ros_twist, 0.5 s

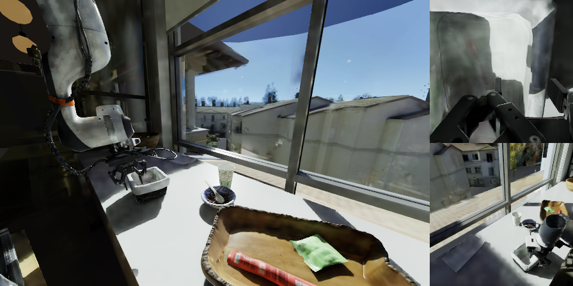R 390 179 60, 14 -6 -99, -94 31 -15, 58. Camera 88 -410 388, 84 49 -22, 51 -86 2

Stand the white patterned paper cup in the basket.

twist: {linear: {x: 0.147, y: -0.100, z: 0.145}, angular: {x: -0.65, y: 0.15, z: 0.27}}
gripper: {position: 0.088}
